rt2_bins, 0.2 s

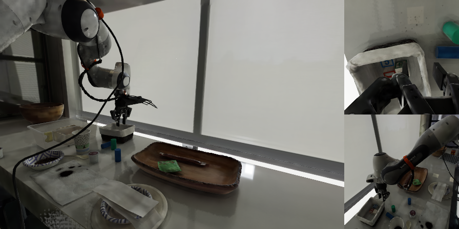R 687 274 132, 5 15 -99, -100 9 -4, 40. Camera 1 -468 407, 85 49 -21, 50 -86 3

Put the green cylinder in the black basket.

0 115 121 125 133 129 118 136
